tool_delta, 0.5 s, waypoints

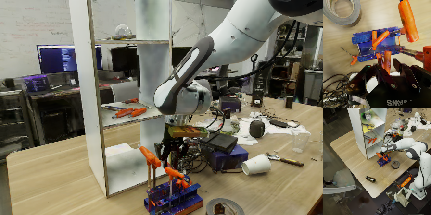R 30 439 683, -10 99 -13, -92 -14 -36, 33. Camera 596, 0 29 96, 100 1 0

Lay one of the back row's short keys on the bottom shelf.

R492501504500497500467
